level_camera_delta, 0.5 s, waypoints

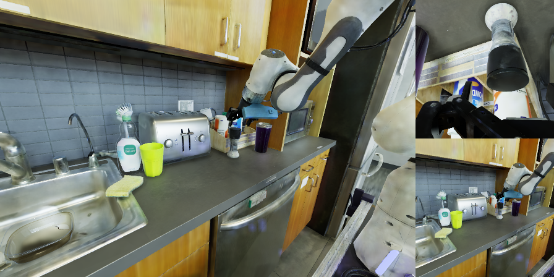R 153 153 758, -13 80 59, -98 0 -22, 86. Camera 324, 1 28 96, 100 -4 0

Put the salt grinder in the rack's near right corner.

R492558521497487498500
